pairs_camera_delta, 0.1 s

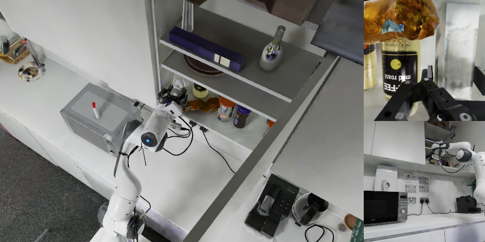R -16 -151 1392, 33 -67 67, -94 -29 18, 59. Camera 1862, 1 -53 -85

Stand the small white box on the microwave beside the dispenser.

position x=+0 y=+0 z=-1 rotation rx=+0.2 ry=-0.1 rz=+0.1 grip=+1
